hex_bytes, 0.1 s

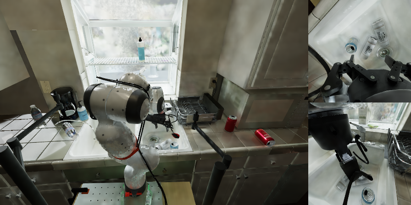R 61 677 817, 16 99 4, -85 12 51, 87. Camera 735, 0 48 88, 100 0 0

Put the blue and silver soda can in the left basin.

7C47998678028058D800A
